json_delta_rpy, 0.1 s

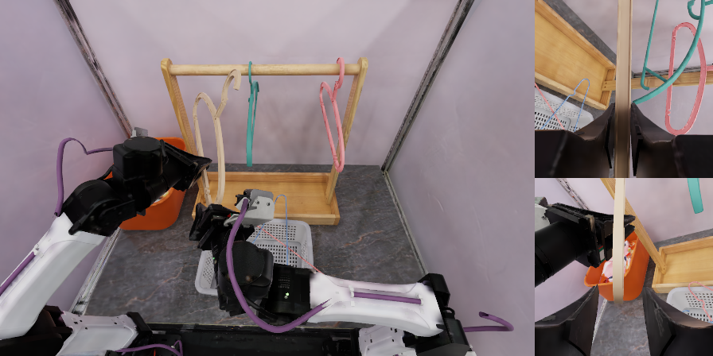R 175 62 444, 95 29 6, 28 -79 -54, 45. L 316 113 435, 93 -19 -33, 19 -51 84, 13. Camera -116 -66 849, 68 4 -73, 4 -100 -2

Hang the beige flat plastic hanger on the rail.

{"right": {"position": {"x": 0.6, "y": -1.1, "z": 1.0}, "rotation": {"roll": 0.2, "pitch": -0.2, "yaw": -0.6}}, "left": {"grip": 0.00}}
